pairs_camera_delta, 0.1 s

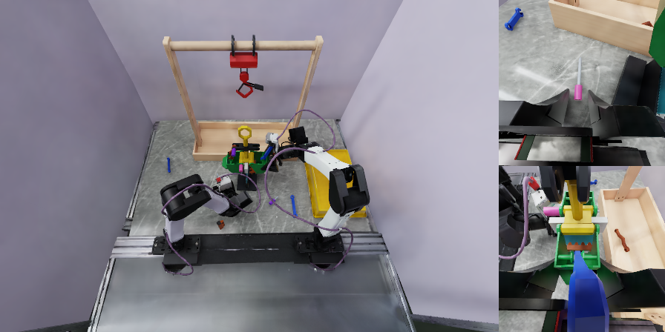R 65 -22 954, -93 16 34, 5 -84 53, 70. L -134 113 1046, -36 -57 74, 92 -33 20, 43. Camera 968, 0 -53 -85

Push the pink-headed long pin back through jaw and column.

R: position x=+0 y=+0 z=+0 grip=-41 | L: position x=+1 y=-1 z=-1 rotation rx=+0.1 ry=-0.1 rz=+0.2 grip=-4
